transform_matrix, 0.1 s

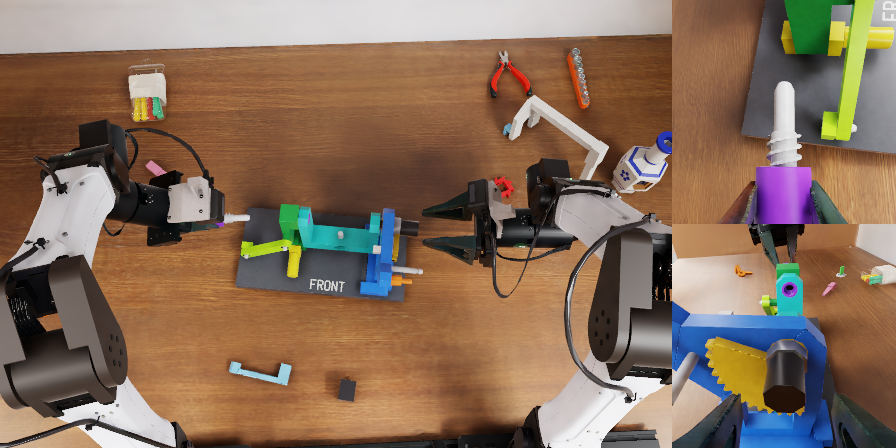R 322 -124 133, 11 98 -17, 99 -11 -4, 45. L 365 210 97, 12 -62 -77, -99 0 -15, 23. Camera 33 35 906, 36 -2 -93, -4 -100 1
right matrix: 0.055 0.993 0.107 0.322 0.161 -0.115 0.980 -0.124 0.985 -0.036 -0.166 0.133; gripper: 0.045
left matrix: -0.089 -0.989 0.115 0.365 -0.781 -0.003 -0.624 0.210 0.618 -0.146 -0.773 0.097; gripper: 0.023

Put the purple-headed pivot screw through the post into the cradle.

right matrix: 0.054 0.993 0.107 0.323 0.161 -0.115 0.980 -0.124 0.985 -0.036 -0.166 0.133; gripper: 0.046
left matrix: -0.203 -0.969 0.142 0.367 -0.753 0.062 -0.655 0.190 0.626 -0.240 -0.742 0.122; gripper: 0.010
